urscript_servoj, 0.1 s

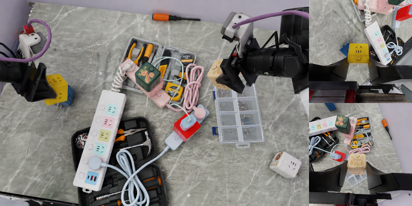R joints 11 115 117 -62 -38 -47, 445 -137 237, 29 68 -67, 93 -37 2, 58. L joints 17 104 91 -68 38 46, 357 328 164, 31 -55 -77, -59 -75 30, 60. Camera 157 -3 787, 30 5 -95, 15 -99 0
servoj([0.1844, 2.0028, 2.0462, -1.0758, -0.6683, -0.8199]) # right
rq_move(89) # right
servoj([0.3002, 1.8110, 1.5859, -1.1926, 0.6633, 0.8090]) # left
rq_move(83) # left

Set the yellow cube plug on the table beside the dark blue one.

servoj([0.1276, 2.0384, 2.0751, -1.2002, -0.5547, -0.8865]) # right
rq_move(128) # right
servoj([0.3198, 1.8885, 1.6736, -1.3046, 0.4950, 0.7051]) # left
rq_move(128) # left
